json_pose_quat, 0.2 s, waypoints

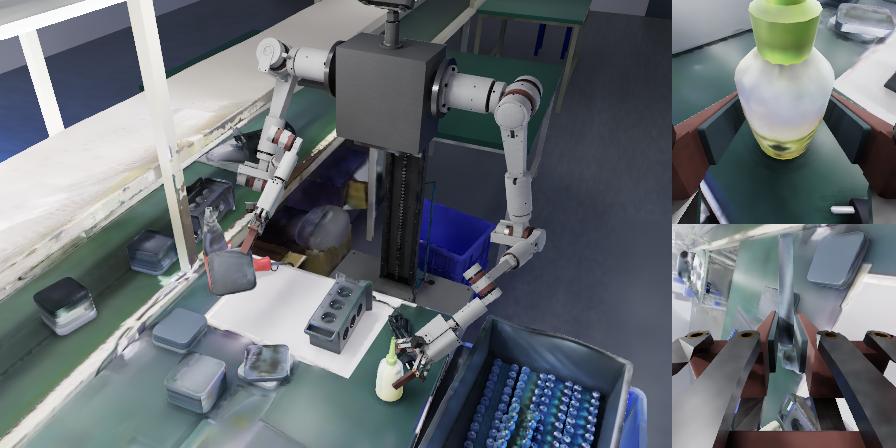R 523 -169 246, 78 -5 -62, -59 -37 -71, 12. L 585 287 57, 61 -55 -57, -67 -74 0, 60. Camera 1499 621 1166, -73 -39 -56, -47 88 0
{"right": {"position": [0.523, -0.169, 0.246], "rotation": [0.223, -0.740, 0.513, -0.374], "gripper": 0.012}, "left": {"position": [0.585, 0.287, 0.057], "rotation": [0.167, 0.828, -0.317, 0.430], "gripper": 0.060}}

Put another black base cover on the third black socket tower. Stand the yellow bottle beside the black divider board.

{"right": {"position": [0.519, -0.163, 0.247], "rotation": [0.228, -0.745, 0.502, -0.376], "gripper": 0.000}, "left": {"position": [0.585, 0.287, 0.056], "rotation": [0.168, 0.828, -0.317, 0.430], "gripper": 0.073}}
